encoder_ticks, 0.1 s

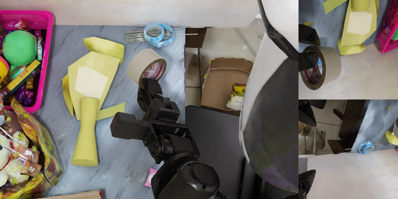R joints 88 -23 15 -132 18 10 -47, 23 -292 103, 69 -38 -62, 10 -80 59, 92. L joints 16 12 -27 -115 53 41 9, 300 -116 92, 46 -75 -48, -27 -63 73, 12. Camera 203 253 967, 8 -35 -93, -98 -22 0
3048,1789,2218,544,2257,2164,1508,92,2229,2181,1744,736,2656,2511,2147,12

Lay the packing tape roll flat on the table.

3048,1789,2218,544,2257,2164,1508,92,2207,2171,1779,754,2789,2566,2213,0
